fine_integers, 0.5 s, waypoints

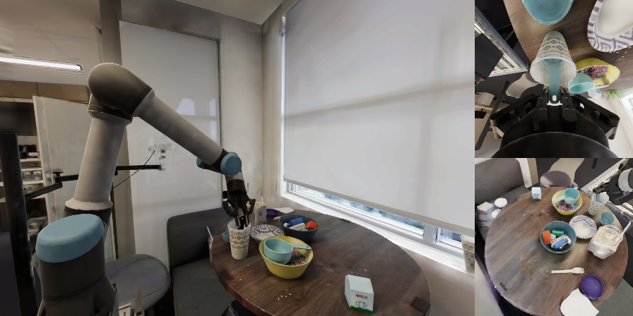R 463 11 145, -16 -67 -73, 98 -22 -1, 20. Camera 166 -551 430, 44 89 -9, 89 -45 -1
46347,1055,14501,19947,16094,-8029,2012

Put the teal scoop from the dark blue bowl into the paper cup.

46360,1055,14071,19956,16104,-8129,5
